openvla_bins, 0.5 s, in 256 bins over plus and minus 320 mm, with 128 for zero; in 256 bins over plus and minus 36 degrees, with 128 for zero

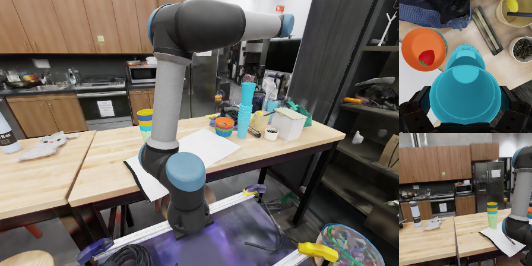R 270 -268 887, 0 88 47, 99 8 -15, 72. Camera 520, 0 -88 -48

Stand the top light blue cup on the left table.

128 128 128 128 128 128 95
